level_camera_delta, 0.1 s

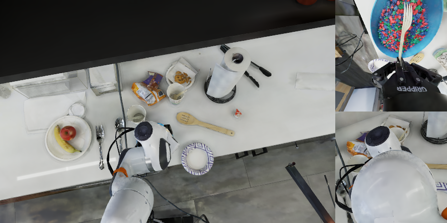R 15 1176 187, 29 95 6, -2 -5 100, 9. Camera 1265, 0 96 27, 100 0 0

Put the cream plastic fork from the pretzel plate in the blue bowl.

R498497499500500501491
